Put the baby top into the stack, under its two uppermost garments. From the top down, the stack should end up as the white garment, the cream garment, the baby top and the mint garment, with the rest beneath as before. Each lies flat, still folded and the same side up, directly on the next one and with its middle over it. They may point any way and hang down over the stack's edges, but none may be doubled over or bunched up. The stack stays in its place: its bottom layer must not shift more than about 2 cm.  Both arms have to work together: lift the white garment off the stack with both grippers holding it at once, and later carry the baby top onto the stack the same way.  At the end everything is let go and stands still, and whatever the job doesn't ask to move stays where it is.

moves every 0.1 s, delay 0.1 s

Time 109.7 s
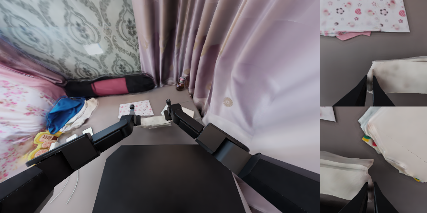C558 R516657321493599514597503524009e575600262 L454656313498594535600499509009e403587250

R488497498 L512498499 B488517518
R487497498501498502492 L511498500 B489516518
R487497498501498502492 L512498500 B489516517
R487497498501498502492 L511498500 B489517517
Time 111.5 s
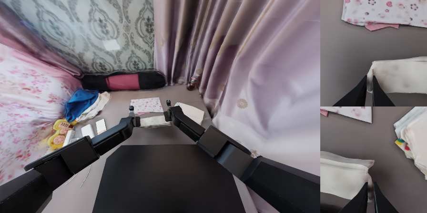C559 R515658319490597522597504523009e574601257 L452658313499591541600498507009e400588248

R503506493507501503492 L506506494506502499492
R504507496507501502492 L506508497506501499492
R504510499507501501492 L504511499506501500492
R504513506507501501492 L504515507507501500492
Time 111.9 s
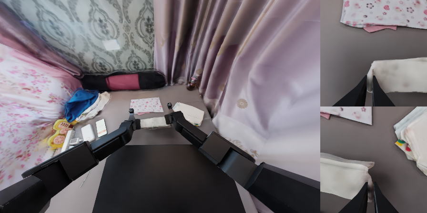C559 R515661318487594533597505523009e576603251 L452659312500587550600497505009e401590244

R503517511507501501492 L503520510506500500492
R502519513506501501492 L504522511504499500492
R499519513504501501492 L500522512504499501492
R496515515502501502492 L497519515503499501492
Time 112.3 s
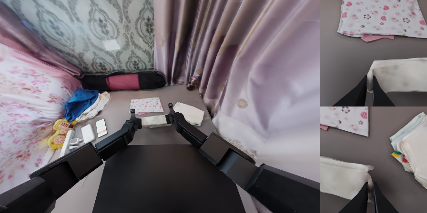C559 R516665324485589544597504524009e575603250 L453663318501580560600496503009e404593244

R496512518501501501492 L496517517
R498510523 L498513522501499501492
R498510526501502501492 L499513524
R498512524 L498515523
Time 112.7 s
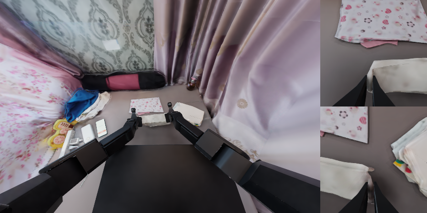C559 R515669330484587546597505525009e572603255 L452668324501578562600497503009e408594247

R497514522 L499517522
R497511519 L498515517
R497509514 L499512513
R499506507 L499508506
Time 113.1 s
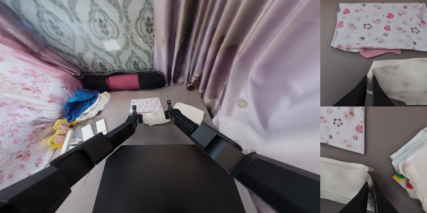C559 R514673338484587547597505524009e567601261 L452672332500578562600497503009e411594252

R499502504 L501506503
R499501502 L500504501
R499501502 L501504501
R498501502 L501504501
R499500502 L501504501
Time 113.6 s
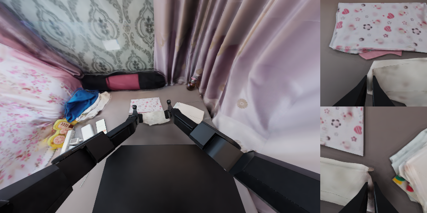C559 R514674339485587546597504524009e566600262 L452673333500578562600497504009e412594253

R499500502 L501503501
R499499502 L501502501
R499500502
hold
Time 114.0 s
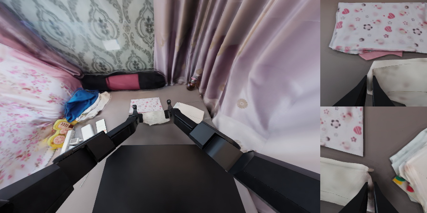C559 R514674339484587546597505523009e566600262 L452673333500578562600497504009e413595253

hold
hold
hold
Le495493511
Le491485523
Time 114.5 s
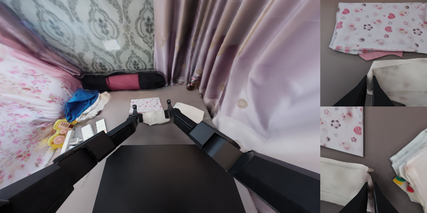C559 R514674339484587546597505523009e566600263 L452674333500579562600496506009e413594255

L498498501501503503492e489479530
L495498500e490477530
L497499499e493478529
L495500500
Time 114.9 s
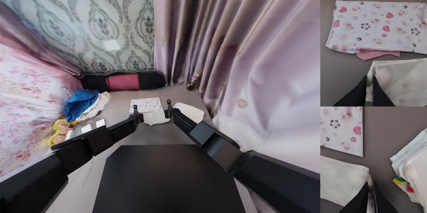C559 R514674339485587546597505523009e566600263 L453674334501579562600495504009e411589263

L493501498
R501501499 L492501498
R501501499 L496502499
L496502499
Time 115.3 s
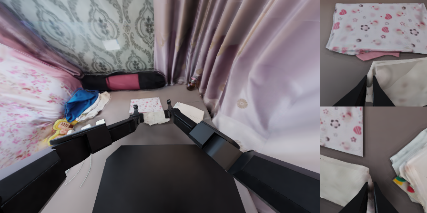C559 R514674339485588546597505523009e565600263 L453673334501578563600497503009e411586266

L496502499
L496502499
L497502499
L499502499
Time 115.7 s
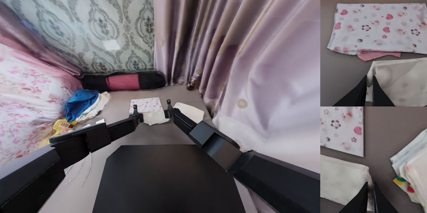C559 R514674339484587546597505523009e565600263 L453673334500578563600497504009e410585267

R501502500 L500502499
R501501500
R502502500
hold
R502501500
R502502500
hold
hold
R501502500
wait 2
R501502500
hold
R501502499
R501502499
hold
R501504497498499499492 L499504497500500499492
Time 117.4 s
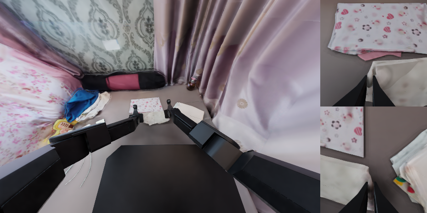C559 R514674339484587546597505523009e565600263 L452673334500578562600497504009e410585268

R503507494497499499492 L498506494499500499492
R503509490496499499492 L497507490
R502509486494499499492 L497509486498500500492
R502509481493499498492 L499508481497500499492
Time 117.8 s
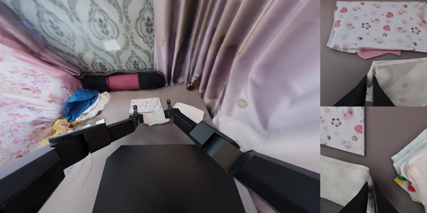C559 R514675338484589543597505524009e566600263 L452674332501578562600496504009e410585267

R503509477493500498492 L501506479497501499492
R503509476491499498492 L503505479495501499492
R502508477490499498492 L503505481493501499492
R502509482490499498492 L503505485491500499492
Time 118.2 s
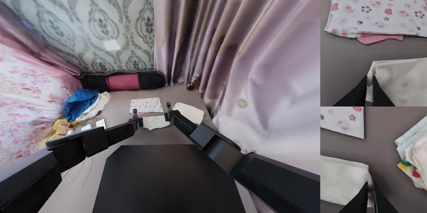C559 R515678330487594533597505524009e566601261 L452677324502583556600496503009e408586264

R501511482489499498492 L501507486489500499492
R502513484488499497492 L503509489488501499492
R502514487488499497492 L502510491488502499492
R500513495489499497492 L498510497488501500492
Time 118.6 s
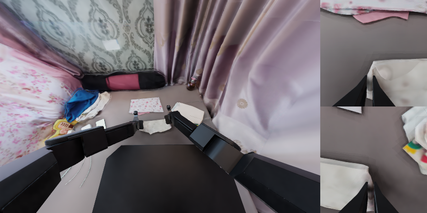C559 R517682323490598518597506524009e566600262 L454681317504591540600494503009e408585266

R497511500490499497492 L491512502487500502492
R500510503491500497492 L493512506488500502492
R502510504491500497492 L495512506489500502492
R502507507494500497492 L495509510494499502492
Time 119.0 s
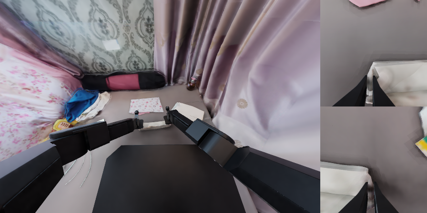C559 R516686322492600504597506525009e561598268 L453684316505597522600494503009e411583271

R501504511496501498492 L495506513498499501492
R501503509 L495503511
R502502508 L495503510
R502502503 L496503506
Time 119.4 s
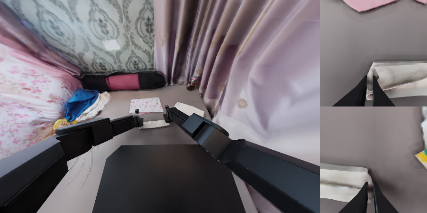C559 R515687325494600500597506525009e556594274 L453686319505598518600494503009e414583274

R502502501 L496502504
R502502500 L496502503
R502502500 L497502503
R502502500 L497502503
R502502500 L497502503
